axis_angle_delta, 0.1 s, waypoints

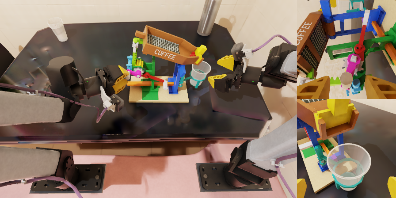R 325 -236 139, 52 80 -30, 84 -55 -1, 92. L 278 85 152, 47 -86 -17, 1 20 -98, 35. Camera -81 11 547, 57 -1 -82, -1 -100 0

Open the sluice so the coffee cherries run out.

right position: 0.0 0.0 0.0; rotation: 0.48 0.72 0.50 0.4; gripper: 9.1
left position: -1.1 1.4 0.1; rotation: -0.86 -0.52 0.01 0.6; gripper: 3.6
